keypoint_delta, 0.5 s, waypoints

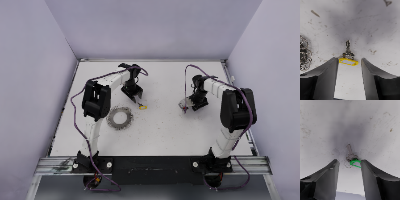R 302 817 464, 0 100 0, -47 0 88, 35. L -86 808 499, 1 100 3, 71 -3 71, 36. Camera 851, 0 86 52, 100 0 0

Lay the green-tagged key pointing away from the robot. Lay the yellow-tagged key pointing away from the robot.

R499526500504499494498500502 L501534501495502489500499496
